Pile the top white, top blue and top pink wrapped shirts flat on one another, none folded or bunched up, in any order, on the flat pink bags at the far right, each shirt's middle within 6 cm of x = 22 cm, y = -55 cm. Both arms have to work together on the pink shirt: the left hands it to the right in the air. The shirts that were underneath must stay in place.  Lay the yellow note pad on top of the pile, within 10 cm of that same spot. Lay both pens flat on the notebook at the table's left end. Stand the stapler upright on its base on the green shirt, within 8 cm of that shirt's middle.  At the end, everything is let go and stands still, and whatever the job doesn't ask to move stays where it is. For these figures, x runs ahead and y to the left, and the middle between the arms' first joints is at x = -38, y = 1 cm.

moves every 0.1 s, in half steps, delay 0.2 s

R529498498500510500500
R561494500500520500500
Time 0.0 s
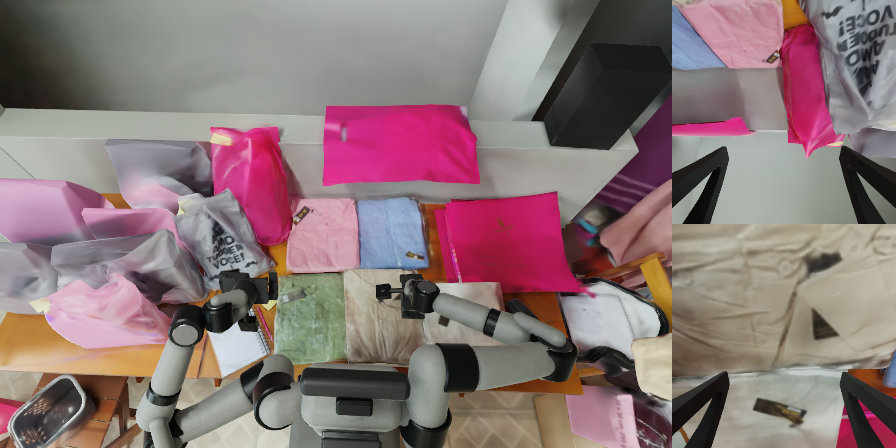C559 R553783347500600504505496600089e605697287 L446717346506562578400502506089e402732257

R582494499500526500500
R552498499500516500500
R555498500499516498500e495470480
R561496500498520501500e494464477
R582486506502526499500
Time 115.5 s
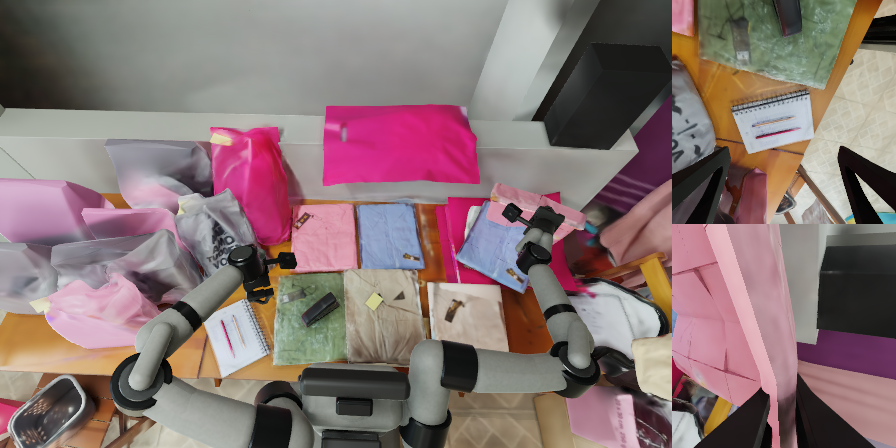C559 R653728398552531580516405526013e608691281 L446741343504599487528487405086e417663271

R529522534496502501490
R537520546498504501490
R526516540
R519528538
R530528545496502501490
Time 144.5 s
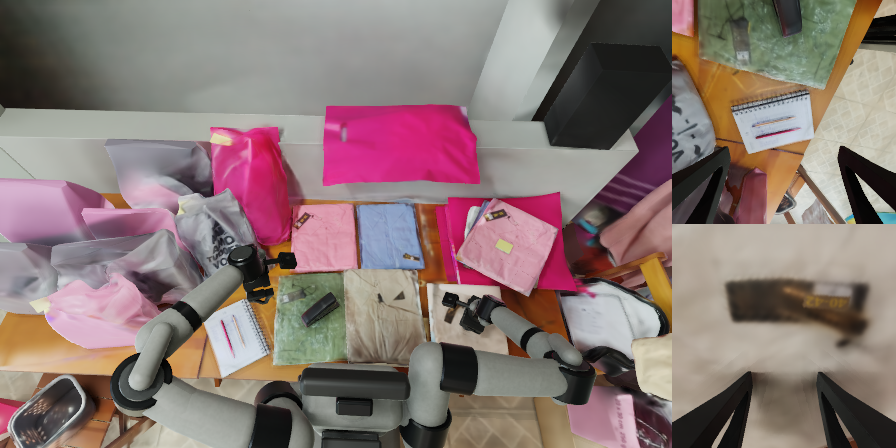C559 R605805337501600503549497587051e607692276 L446741343504599487528487405087e417663271

R493508468
R495508472496504501500
R495508479
R495508480494502502500
R495508480494500502500
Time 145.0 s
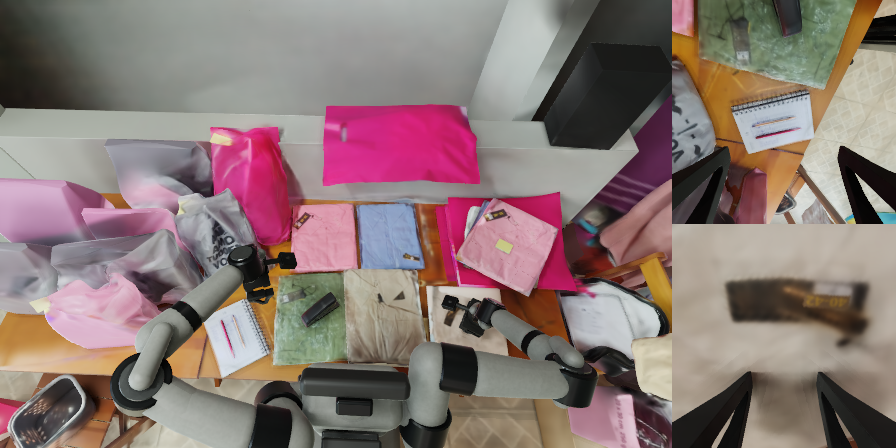C559 R605805335501600503549496587051e607691275 L446741343504599487528487405087e417663271

R497508480494500502500
R495508480494500502500
R495508480494500500500
R496508482494500502500
R496508482
R496508482
R497508484
R497508484
R497508484
R497506484
R497506484
R497508484
R497508484
R497508484
R497506480496502499500
R495506474
R496500476
R497492480
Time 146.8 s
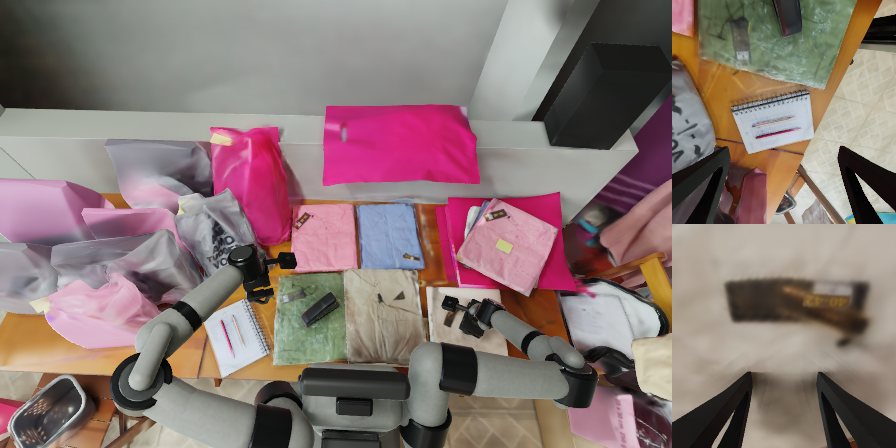C559 R604806334501600503550497587051e606690274 L446741343504599487528487405087e417663271

R499452490
R503412501
R512386521
R515382525505502496500
R513384521
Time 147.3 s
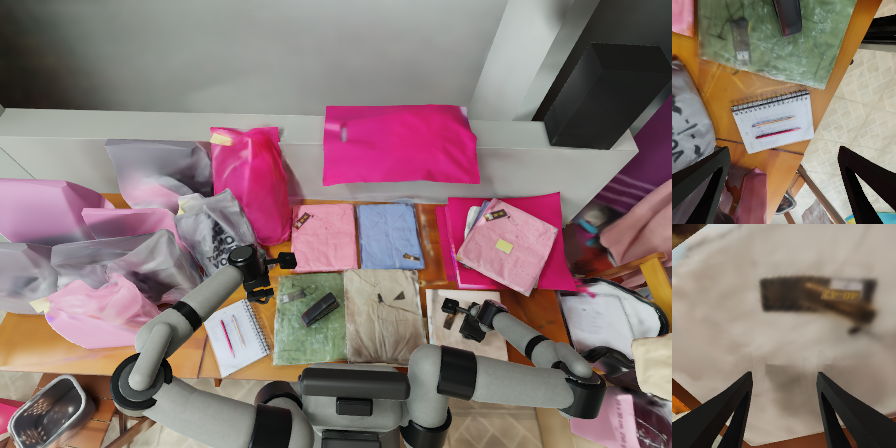C559 R602794330498600498551503586051e605684268 L446741343504599487528487405087e417663271

R513384521505500496500
R512426517505500496500
R510468511505500496500
R508492504
R504494505
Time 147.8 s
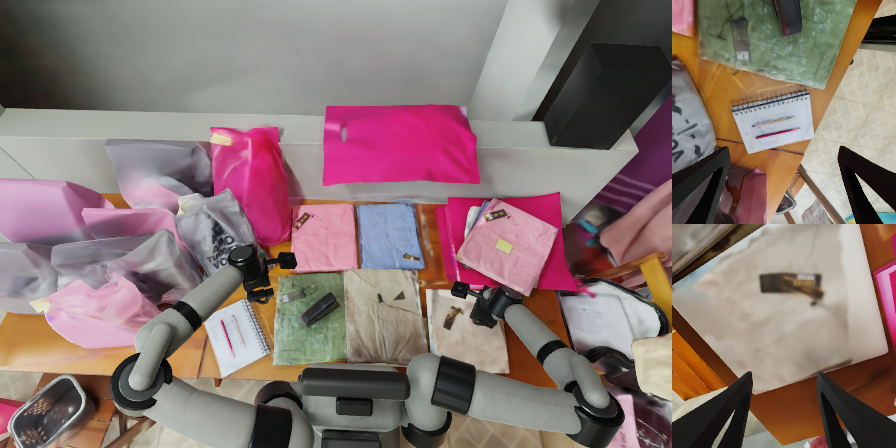C559 R603775333499600500551501586051e602677259 L446741343504599487528487405087e417663271

R504494505
R504494505
R503494503
R503496503
R503498501
hold
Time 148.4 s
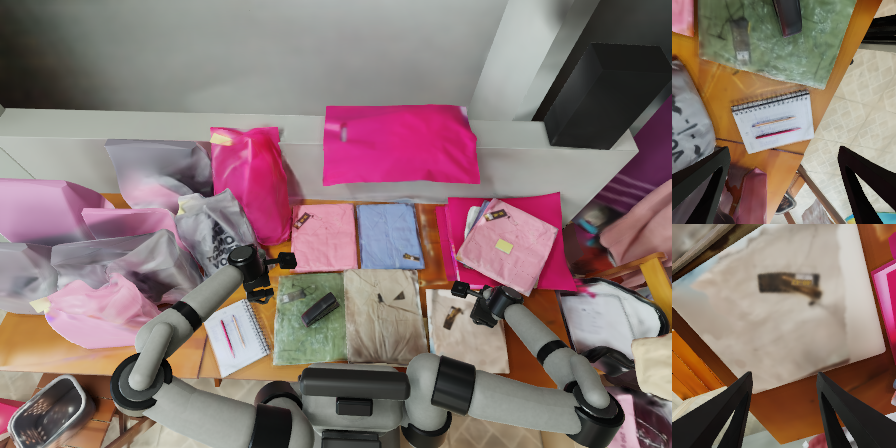C559 R603775333499600500551500586051e602677259 L446741343504599487528487405087e417663271

hold
hold
hold
hold
hold
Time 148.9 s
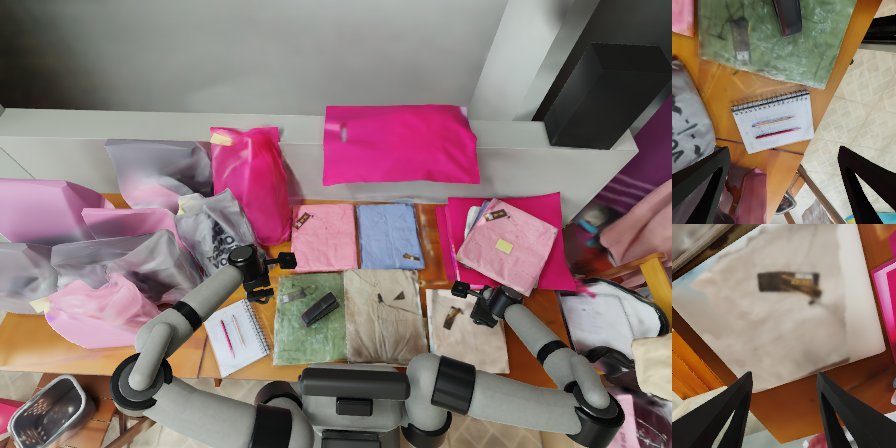C559 R604775333500600500551500586051e602677259 L446741343504599487528487405087e417663271

hold
hold
hold
hold
hold
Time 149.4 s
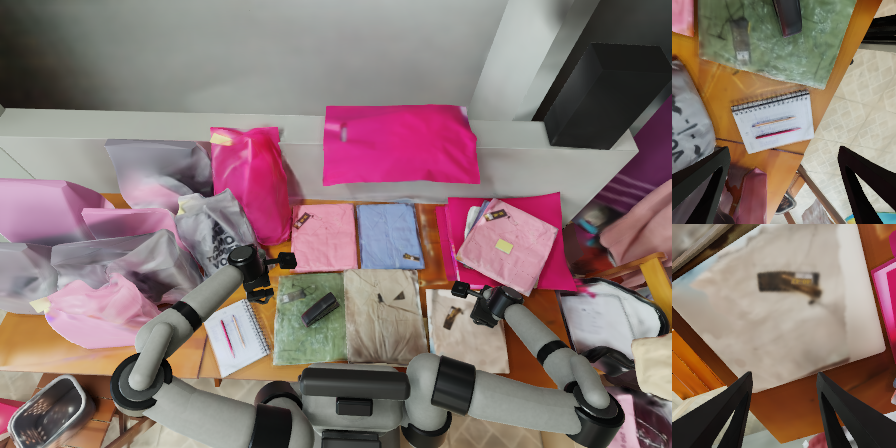C559 R604775333500600500551500586051e602677259 L446741343504599487528487405087e417663271

done
